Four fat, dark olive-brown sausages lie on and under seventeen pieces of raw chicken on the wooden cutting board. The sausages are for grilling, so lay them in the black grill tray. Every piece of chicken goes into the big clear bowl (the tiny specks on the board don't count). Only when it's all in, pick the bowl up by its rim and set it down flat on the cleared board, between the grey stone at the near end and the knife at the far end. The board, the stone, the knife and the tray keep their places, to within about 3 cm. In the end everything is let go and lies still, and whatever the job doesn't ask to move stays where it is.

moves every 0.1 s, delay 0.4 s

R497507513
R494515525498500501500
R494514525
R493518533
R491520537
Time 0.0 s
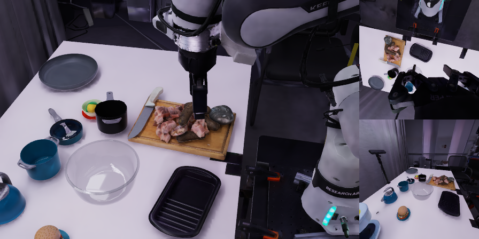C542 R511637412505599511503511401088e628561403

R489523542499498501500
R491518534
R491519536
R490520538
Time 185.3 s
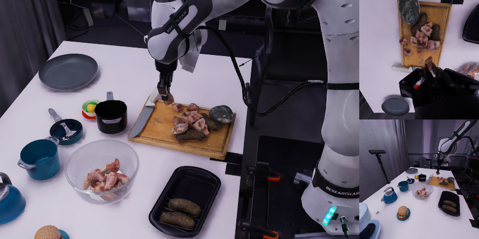C542 R488707509497600501480500402019e561573442

R512492494500499496490
R511492494500499497490
R509493495
R507494496
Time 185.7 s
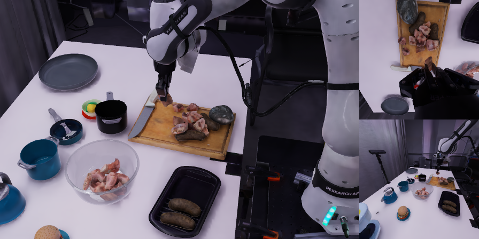C542 R488707508497600501479500402019e561573442

R505497497
R502499499
hold
R499502501
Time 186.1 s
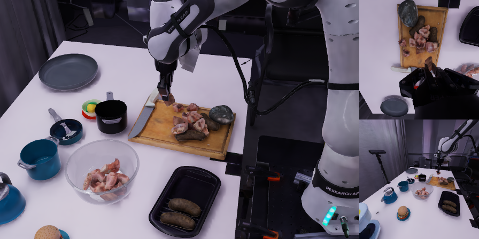C542 R490705506499600501480500402019e562572441

R499502501
R498502502
R498502502
R498502502
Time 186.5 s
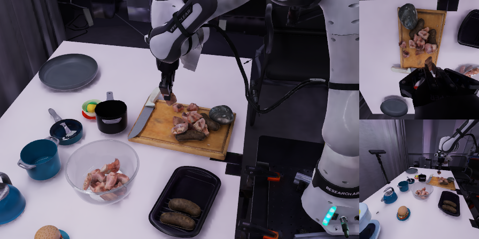C542 R491704506500600500480500402019e563571440

R498502502
R498502502
R498502502
R498502502
R498502502
R498502502
R498501502
R498500502
R498500502
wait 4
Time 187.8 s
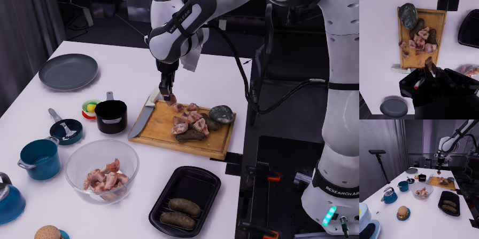C542 R491705506500600500480500402019e563571440

hold
R492499487500496500490
R484499474500491500490
R483499471500490500490
R480498464500488500490
R480498462500487500490
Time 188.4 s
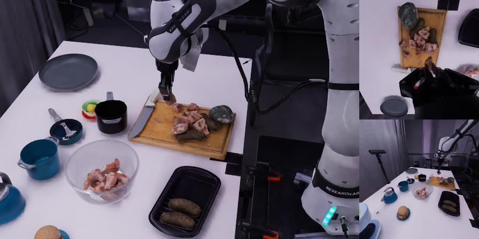C542 R490705506500600501480500402019e562571440

R481497460500486500490
R481497458501486499490
R481497457501485499490
R482496458501486499490
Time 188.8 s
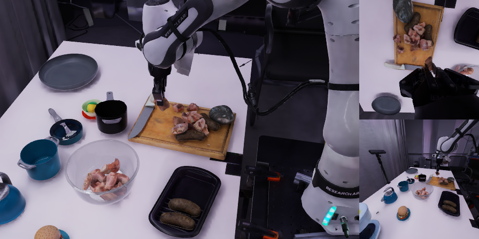C542 R483705497499600500489500401018e561571438

R482496457500486500490
R482496457500486500490
R483495459500486500490
R482496459500485499490
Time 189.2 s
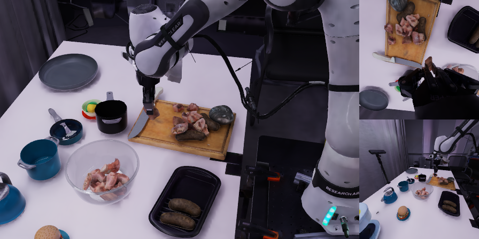C542 R475705485500600500501500400018e559571436

R481497459501485499490
R480498461501485499490
R480505462500485499490
R479513463500485499490
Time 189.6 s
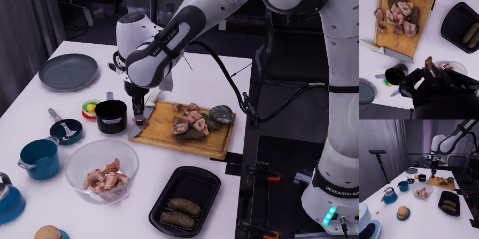C542 R468705472499600500513500401018e557571433

R480519467500485499490
R483530474500488499490
R485539481500490499490
R488543486500493500490
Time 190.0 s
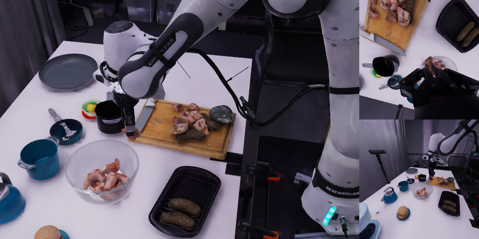C542 R462705460499600500525500403018e555572430

R491547492500494500490
R493549496501496500490
R495535500501497500490
R495526501
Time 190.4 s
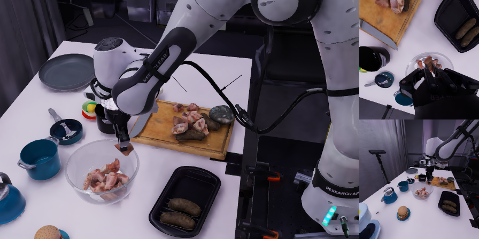C542 R458714453500600499533499406018e549577430

R496517502
R496509502
R497504502
R498501502502498501516
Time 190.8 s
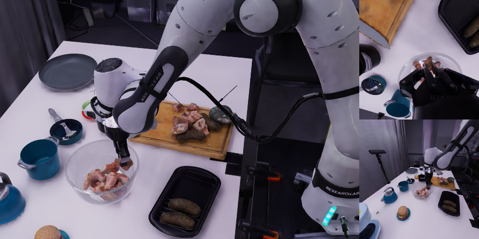C542 R457727451501600498535498406018e543583432

R498500502502498501516
R499500502502498500516
R500500501502498500507
hold
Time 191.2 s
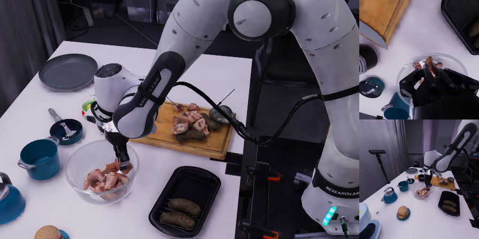C542 R457729451500600498535498406018e542585433

hold
hold
hold
hold
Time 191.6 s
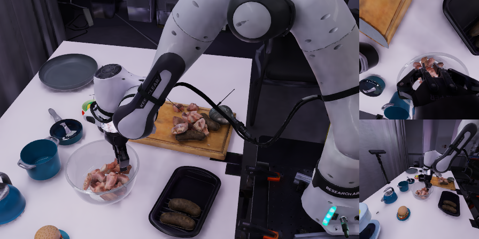C542 R456729452500600500536500407033e541585432

hold
hold
R502485500
R502470501
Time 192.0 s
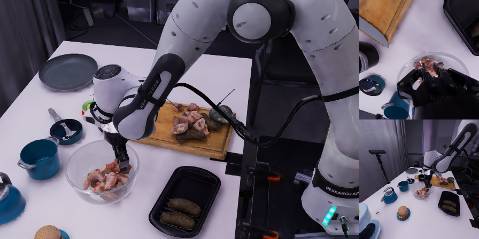C542 R456729452500600501536500407033e541585432

R510451510499497500521
R519436519499493499521
R530442527498490498518
R538453530498489498508
R541467529497488498500
R534481517497491498500
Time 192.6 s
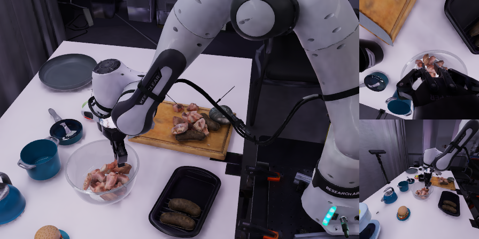C542 R455721455498600502539502408046e545582432

R532489516496490498500
R532492517496489498500
R534493522496488499500
R528492517496491499500
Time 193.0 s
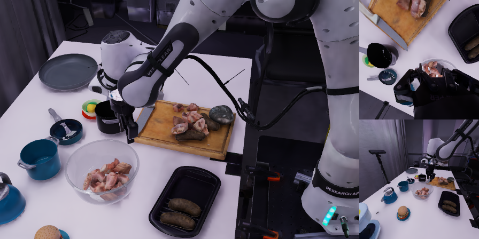C542 R463709468499600503548504413054e553575433

R528491519497491499500
R528491520497489500500
R531491524497488500500
R526491517497491500500
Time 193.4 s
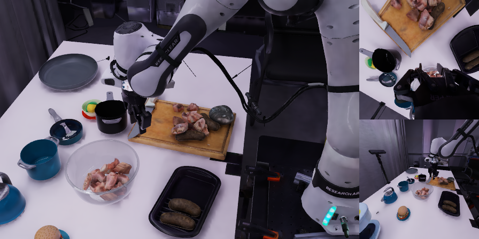C542 R471709476500600503558502418054e557573435

R527491519497491500500
R527491520497490500500
R530491525497488500500
R524492518497491500500
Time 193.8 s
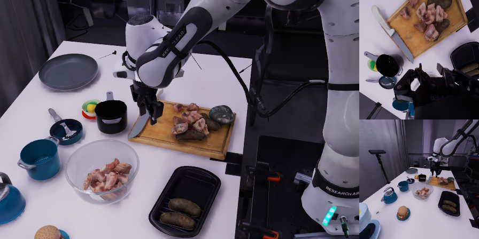C542 R478708486500600503566502425054e560572438

R525492519497490500500
R526492520497489500500
R529492524496488500500
R524492518496491500500
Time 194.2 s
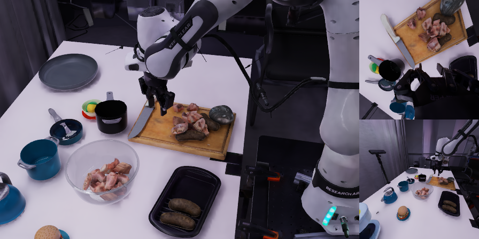C542 R485707495500600503573502432054e563571441

R525492520496491500500
R525491522497490500500
R526491524497489500500
R521491520497491500500
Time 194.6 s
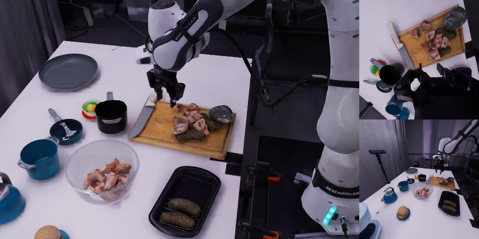C542 R492707504500600503580502440054e566571443

R519491518496492500500
R515492514496493500500
R513493512496493500500
R511494511496494500500
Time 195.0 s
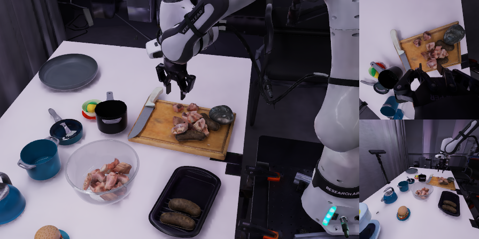C542 R499706513500600503586502448054e569571446

R509495508496495500500
R507495506496496500500
R505496504496497500500
R504497504496497500500
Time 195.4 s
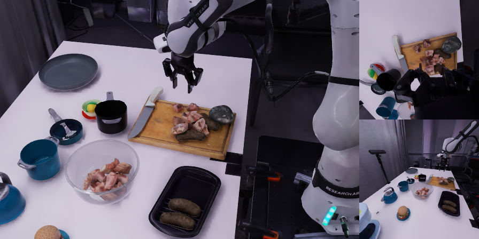C542 R504705519500600503589501454054e570571447

R504498504496498500500
R504498505496498500500
R503499503496498501500
R501500501497499501500
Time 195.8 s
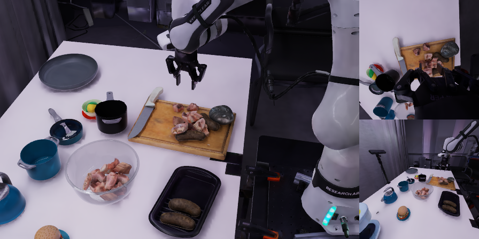C542 R506704522500600503591501458054e571571448

R500500499496499501500
R498500497497500501500
R498500497497500501500
R498500497497500501500
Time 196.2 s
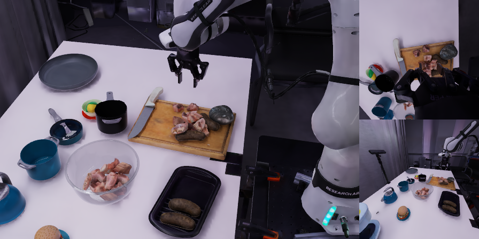C542 R508703523500600503591501460054e572571448

R498500497497500500500
R499500498
hold
hold
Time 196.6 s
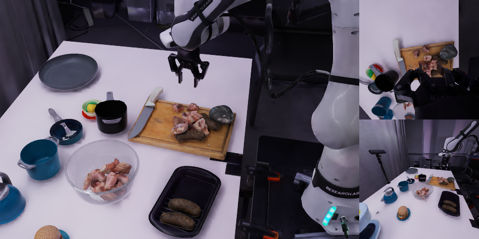C542 R508703523500600502592501460054e572571448

hold
hold
hold
hold
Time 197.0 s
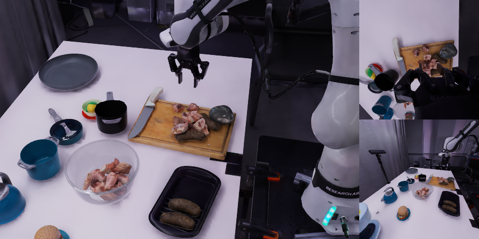C542 R508703523500600500592500460054e572571449

hold
R506510509
R513520518
R512519518
R512528522
R511534524
R508533523
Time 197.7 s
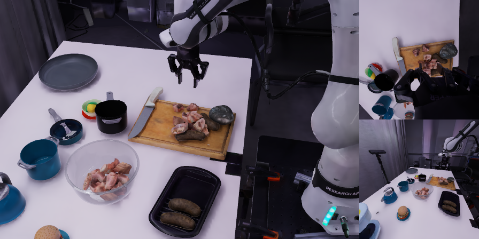C542 R509705523500600499592499460054e572572450

R506539519
R503544515
R501539512
R500542510503499500500
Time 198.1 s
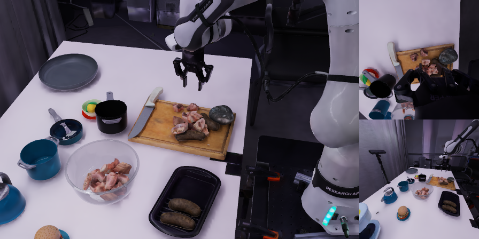C542 R513713528501600498591499459054e571576456

R499544509503499500500
R499535509503498500500
R500531509504498500500
R500527509504498500500
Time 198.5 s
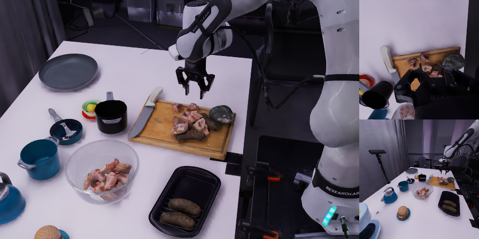C542 R514724530500600497591499459054e569582461

R500520509504499499500
R500515508504499499500
R500509508504499499500
R500505508505499499500
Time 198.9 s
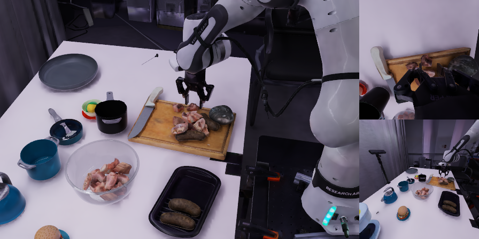C542 R514735530499600496591499459054e567588466

R500502507505498499500
R500501507504498499500
R500501506504499499460
R500501506504499499460
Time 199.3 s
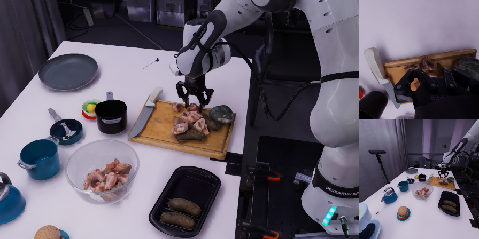C542 R514738530499600496591499459054e566591467

R500502504504499499460
R501502502502500500460
R501502501502501500466
R501502501501502500468
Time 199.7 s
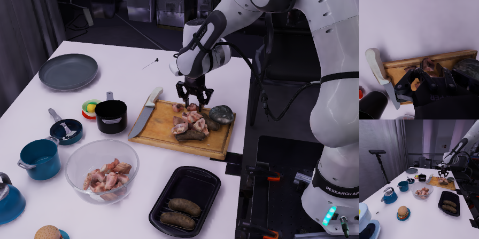C542 R514738532500600498592499460041e565591467

R501502501501502500468
R501502500501502500468
R501502500
R502502500
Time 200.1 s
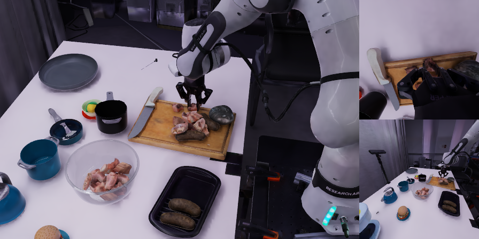C542 R514738532500600499592499461032e565591467

R502502499
R502502499
R502495499
R502487499
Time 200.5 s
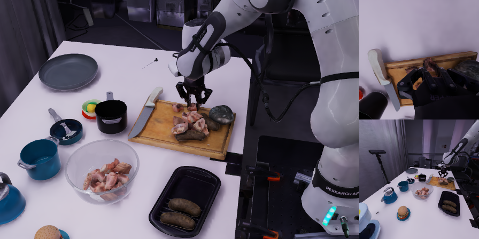C542 R513738532500600500592500460032e565591467

R502471499
R502455499
R499435494500506500490
R499420486498512499490
R489422466497517499490
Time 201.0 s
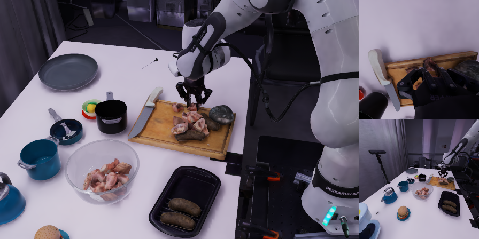C542 R513737533500600500592500460032e565590466

R478429449497520499490
R481451451496514500490
R481467449496513500490
R484478452496513500490
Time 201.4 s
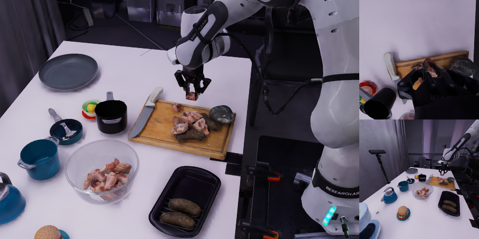C542 R511722535500600503588502452032e567583461

R484483454496514499490
R487484461496511499490
R488484464496509499490
R491483468496508500490
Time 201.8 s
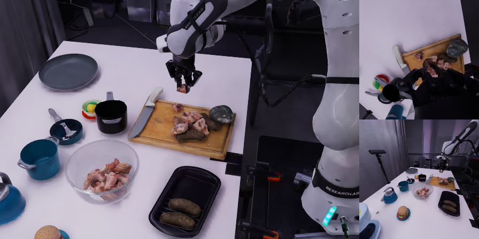C542 R503711524499600503580502440032e567576452

R493483470497508500490
R494484472497507500490
R496485474497506499490
R498486477497505499490
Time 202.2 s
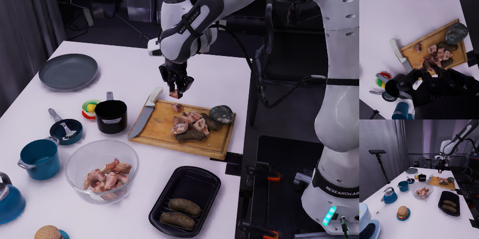C542 R496710515499600503574502433032e565574448

R499486479497505499490
R500486481496504499490
R501486481496504499490
R500486481496504499490
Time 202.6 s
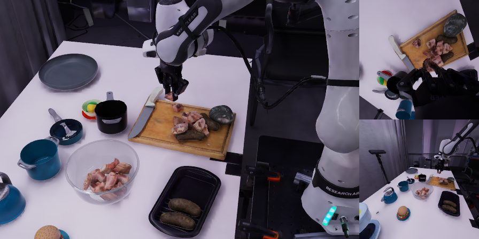C542 R493708511499600503570503428032e565573446

R501487483497503499490
R503488484497502499490
R504488486497501499490
R506488488497501499490
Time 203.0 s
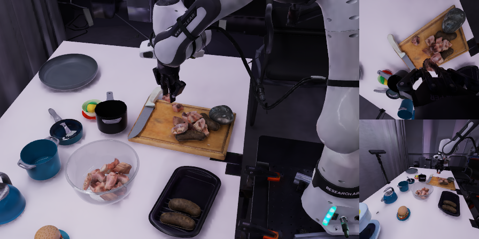C542 R491708509499600503567502426032e564573445

R506488488497501499490
R506488488497501499490
R505489490
R503492492
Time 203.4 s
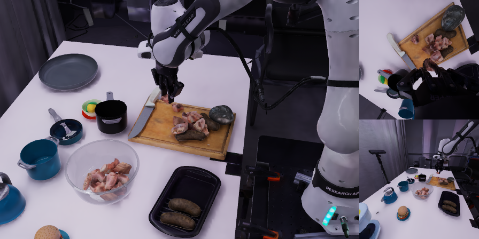C542 R491708508499600503567502425032e564572444

R501496495
R500500497
R500502500
R500503501
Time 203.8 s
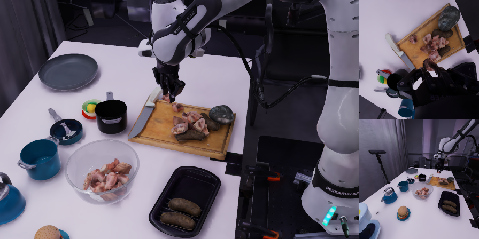C542 R492705505500600501566500424032e565571443

R499502502
R499502503
R499502503
R499502503
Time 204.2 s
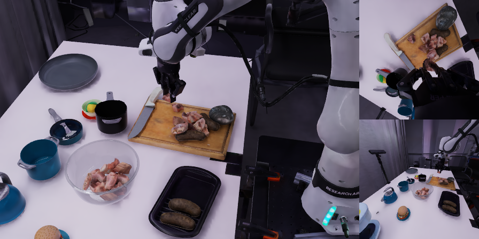C542 R492704504500600500565500424032e566570442

R498502503
R498502502
R498502502
R498502502
R497502502
R497501502
R497500502
R498500501
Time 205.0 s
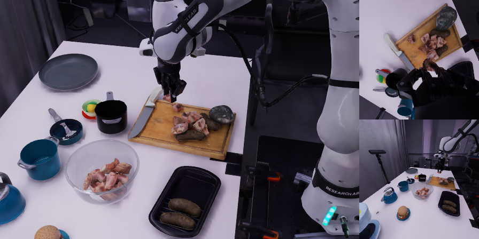C542 R493704504500600500566500425032e566570442

hold
hold
hold
R491501488
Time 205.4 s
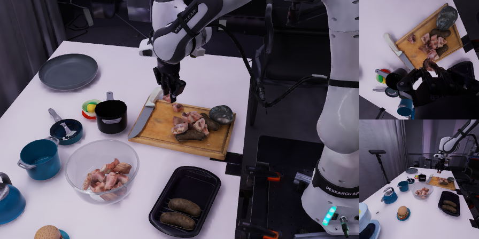C542 R492705505500600500566500425032e566571443

R482501476
R480501473
R476502467
R475502465501503500490
R475503463501504500490
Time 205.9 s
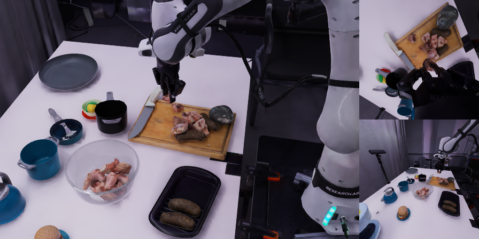C542 R491705503500600499567500426032e565571442

R474503462501504499490
R474503461501503499490
R474503462501503499490
R474503463502503499490
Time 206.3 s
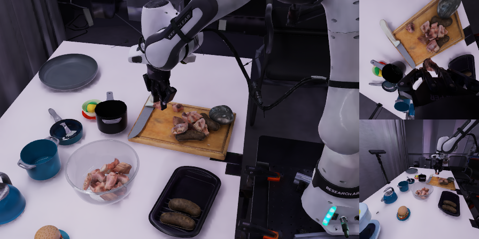C542 R483705493499600499567500426032e563571440

R473503464502503499490
R474503465502503499490
R473503466503503499490
R473503466503503499490
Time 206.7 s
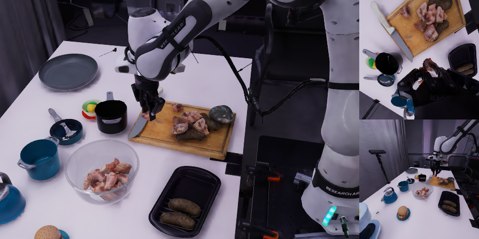C542 R474706480499600498567499426032e560572437

R473503467503503498490
R473504466503503498490
R473504465503503498490
R474504466503502498490
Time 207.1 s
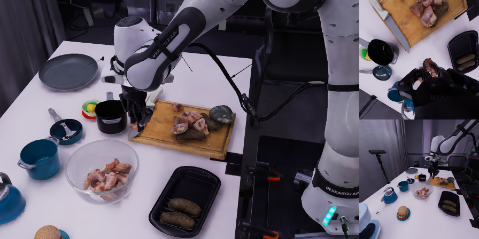C542 R466706468499600497566499425032e557573434

R474504466503502498490
R474503466503502497490
R475503467503503497490
R475508467503503497490
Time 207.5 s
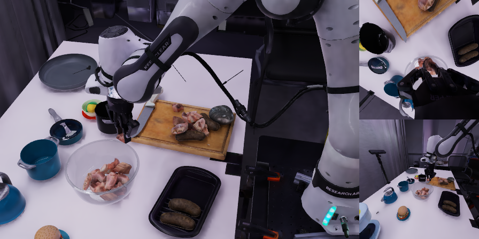C542 R457707457498600497566500425032e552575432

R475512467503503497490
R477516469503502497490
R480525473503502497490
R482533478503502497490
